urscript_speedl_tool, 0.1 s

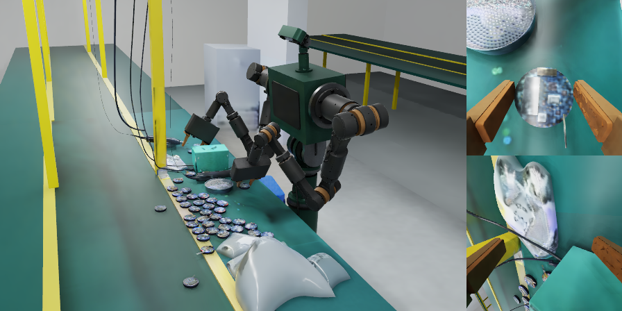R -200 750 2165, -52 83 -19, 79 55 27, 72. L 45 774 1792, -19 83 52, 94 0 35, 45. Camera 832, 0 34 94, 100 0 0

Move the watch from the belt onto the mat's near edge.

speedl(in_tool([0.000, 0.000, 0.000, 0.00, 0.00, 0.00]), a=5) # right
rq_move(4) # right
speedl(in_tool([-0.013, -0.002, 0.032, 0.00, 0.00, 0.00]), a=5) # left
rq_move(111) # left
